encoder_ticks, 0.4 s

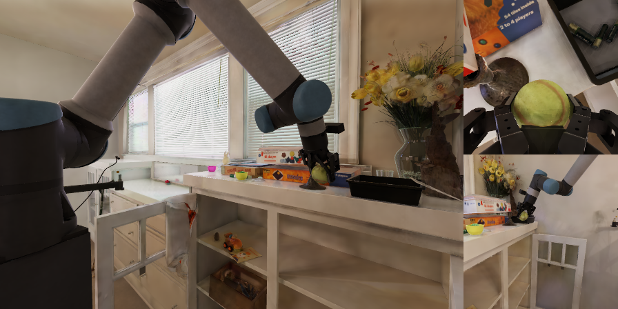R joints -233 -56 101 -157 -79 -6, 568 -448 58, 38 -18 -91, -67 -73 -14, 59. Camera -119 -448 148, 90 44 -3, 44 -90 -1
-600,1406,3195,263,1149,1979,59

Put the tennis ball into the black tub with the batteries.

-652,1472,3040,284,1182,1751,35
